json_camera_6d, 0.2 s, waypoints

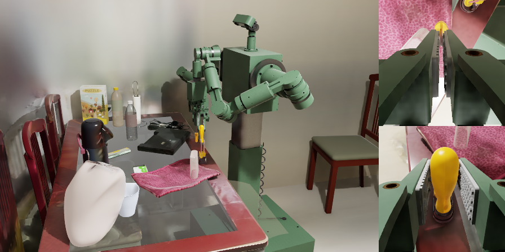R 67 14 2037, 4 82 -57, -100 2 -5, 24. L 38 -18 1854, 1 93 36, 79 -23 57, 3. Camera 878, 0 -94 -34
{"right": {"position": [0.067, 0.014, 2.037], "rotation": [0.026, -0.571, -0.820, -0.999, 0.020, -0.046], "gripper": 0.024}, "left": {"position": [0.038, -0.018, 1.854], "rotation": [-0.618, -0.281, 0.734, 0.786, -0.229, 0.574], "gripper": 0.003}}

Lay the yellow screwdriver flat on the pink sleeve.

{"right": {"position": [0.067, 0.013, 2.037], "rotation": [0.025, -0.572, -0.820, -0.999, 0.022, -0.046], "gripper": 0.000}, "left": {"position": [0.038, -0.018, 1.854], "rotation": [-0.619, -0.281, 0.733, 0.786, -0.230, 0.575], "gripper": 0.000}}
